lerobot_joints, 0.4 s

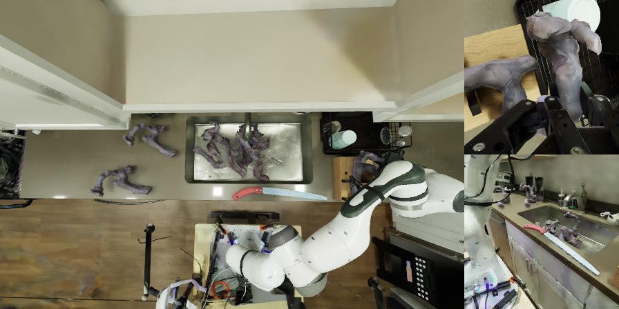R joints -30 23 -29 -73 33 103 41, 513 -519 253, 39 4 -92, 90 -21 37, 26. Camera 420 54 1150, 9 6 -99, 5 -100 -6
{"j1.pos": -30.3, "j2.pos": 23.3, "j3.pos": -29.2, "j4.pos": -72.9, "j5.pos": 33.1, "j6.pos": 103.3, "j7.pos": 41.1, "grip.pos": 30}

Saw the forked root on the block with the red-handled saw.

{"j1.pos": -30.4, "j2.pos": 23.7, "j3.pos": -29.2, "j4.pos": -72.7, "j5.pos": 33.3, "j6.pos": 103.1, "j7.pos": 41.1, "grip.pos": 80}
